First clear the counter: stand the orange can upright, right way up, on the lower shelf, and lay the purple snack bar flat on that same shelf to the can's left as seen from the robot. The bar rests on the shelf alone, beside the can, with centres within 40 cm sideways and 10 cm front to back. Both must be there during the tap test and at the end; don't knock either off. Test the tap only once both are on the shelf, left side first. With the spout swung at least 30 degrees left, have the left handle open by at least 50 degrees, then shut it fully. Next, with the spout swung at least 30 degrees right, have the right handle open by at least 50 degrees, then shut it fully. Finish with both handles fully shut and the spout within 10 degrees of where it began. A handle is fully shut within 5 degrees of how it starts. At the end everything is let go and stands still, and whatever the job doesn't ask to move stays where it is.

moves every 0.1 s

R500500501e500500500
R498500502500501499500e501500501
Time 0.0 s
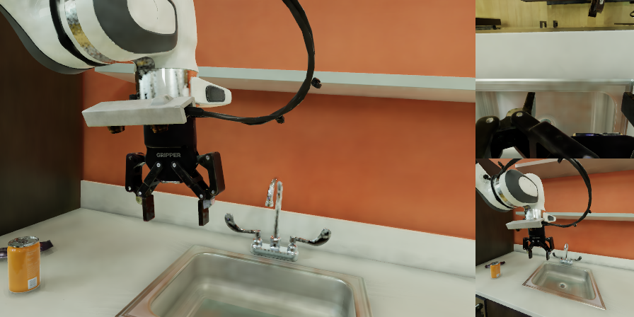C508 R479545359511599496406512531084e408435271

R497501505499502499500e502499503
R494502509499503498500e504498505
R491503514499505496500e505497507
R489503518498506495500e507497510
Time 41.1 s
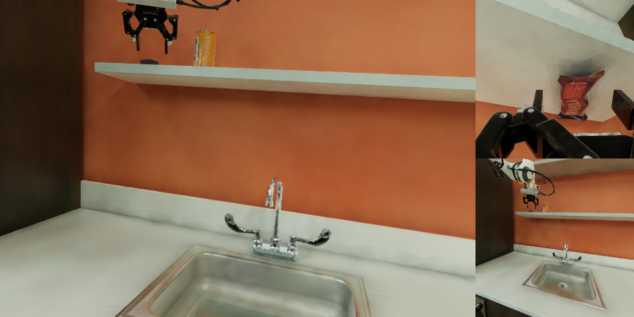C508 R436463479493585553401500488069e417440330

R502505439
R504510440
R506513443
R511519448502502499481
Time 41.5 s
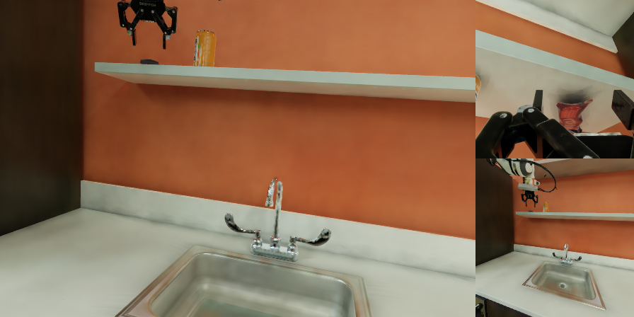C508 R439463464493586551401499488068e419435316

R515524452502503499481
R521531460502505499483
R526535468501506499493
R531539475501508499500
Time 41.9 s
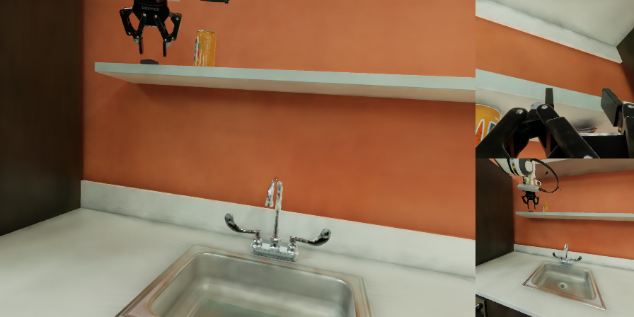C508 R445469453495586551400500491050e421433305

R533540481501508499500
R533540485501509499500
R533539486501509499500
R533538487501509499500
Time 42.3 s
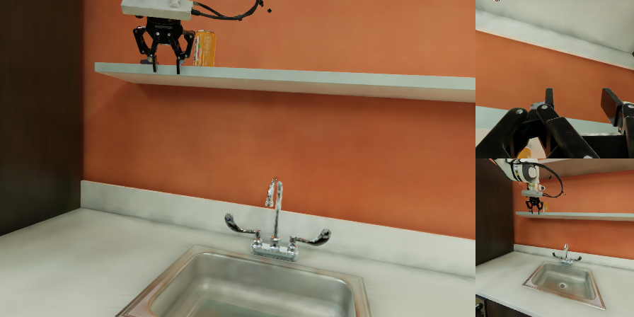C508 R455480450499587550400500498050e422432302

R533537486501509499500
R533537486501509499500
R533537487501509499500
R533537487501509499500
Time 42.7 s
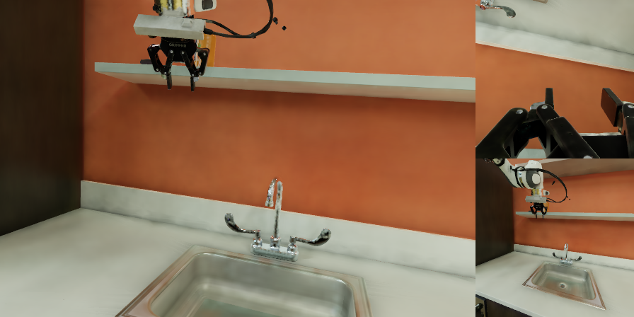C508 R465490447502587549400500505050e423432302

R533537488501509498500
R534538489501509498500
R534539490501509498500
R535540491501509498500
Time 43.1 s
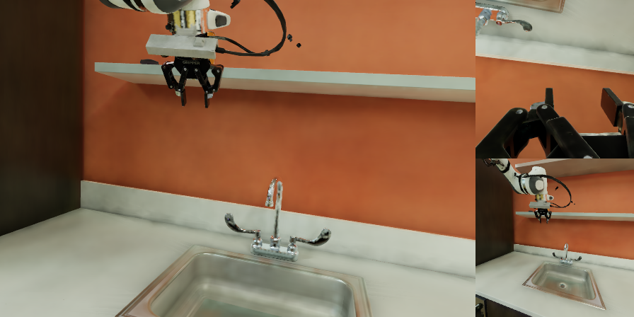C508 R473498443506587549401500512050e423433302

R534540491501509498500
R534539492501509498500
R533539492501508499500
R533538492501508499500
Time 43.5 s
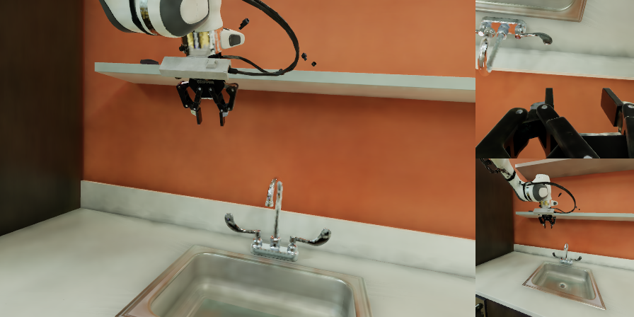C508 R485510440511588546402502520050e424433306

R533538492501508499500
R533538493501508499500
R533538493501508499500
R534538493501507499500
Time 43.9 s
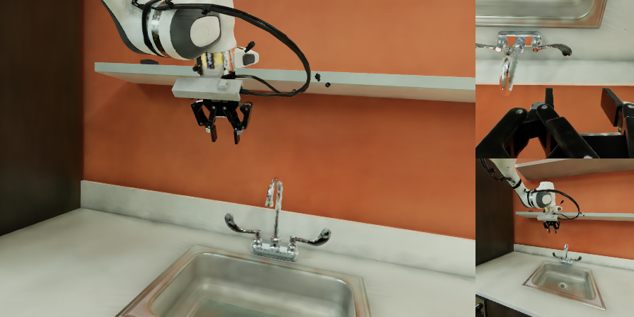C508 R495520437515588544404502529050e425434311

R534538492501507499500
R535538492501506498500
R535538491501506498500
R525528494502505498500
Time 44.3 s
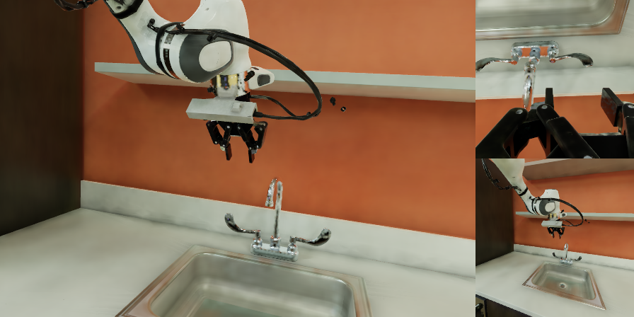C508 R504530435517589542406502535050e427436318

R524526494501505498500
R522522495501504497500
R522521495502504497500
R518515497502503497500
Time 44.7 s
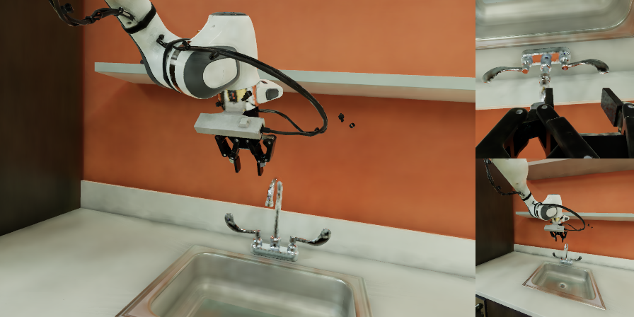C508 R510536433520589541408502539050e428438322

R517514497501503498500
R515512498501502498500
R514510499502502498500
R513509499502502497500
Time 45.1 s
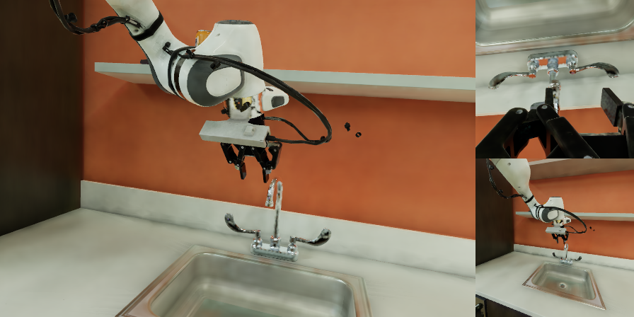C508 R513539432520589540409502541050e429439325

R512509500502502497500
R511509500501501497500
R511509500501501498500
R511508500501501498500
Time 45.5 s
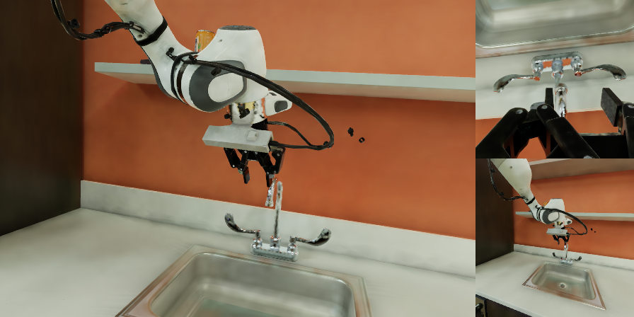C508 R515542432521589540409502542050e429440326

R509506500502501497500
R507504501502501497500
R505502501502501497500
R504501501
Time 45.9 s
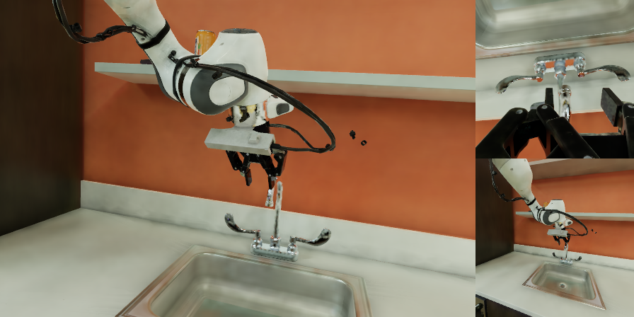C508 R516543431522589540410503543050e430440328

R504501500
R504501500
R502502500
R500502499
